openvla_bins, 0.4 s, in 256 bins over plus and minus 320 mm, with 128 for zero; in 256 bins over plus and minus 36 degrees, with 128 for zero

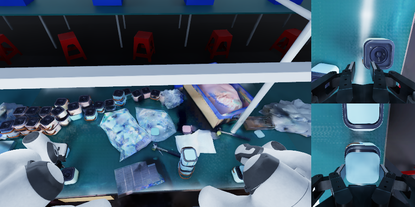R 565 415 969, -1 65 76, 5 76 -65, 62. L -572 367 959, -1 65 76, 16 75 -64, 30. Camera 1114, 1 -65 -76

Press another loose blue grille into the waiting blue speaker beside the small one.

128 131 131 128 128 128 122 129 135 135 128 128 128 90
